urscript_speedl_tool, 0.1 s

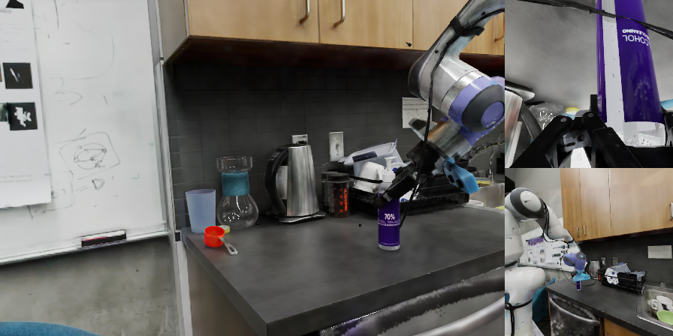R 284 179 771, -70 68 21, -28 1 -96, 47. Camera 291, -1 11 99, 100 6 0

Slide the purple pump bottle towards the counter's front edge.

speedl(in_tool([0.000, 0.000, 0.000, 0.00, 0.00, 0.00]), a=5)
rq_move(234)
